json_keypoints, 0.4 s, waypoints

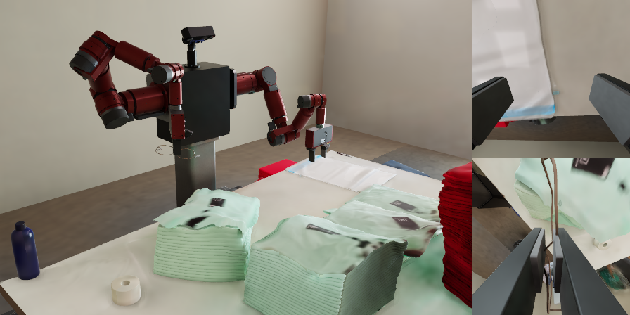R 363 -344 338, 1 -4 -100, 86 -51 3, 7. L 376 444 127, -1 1 -100, 2 -100 -1, 78. Camera 1621 -1190 858, -70 63 -34, 67 75 0
{"right": {"points": [361.1, -339.8, 458.2, 350.9, -337.1, 337.9, 374.6, -351.0, 338.7]}, "left": {"points": [377.4, 442.9, 247.4, 376.9, 395.3, 126.9, 375.3, 492.8, 127.9]}}

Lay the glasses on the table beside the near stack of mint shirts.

{"right": {"points": [325.4, -185.4, 386.0, 294.2, -195.7, 270.1, 314.7, -191.3, 266.1]}}
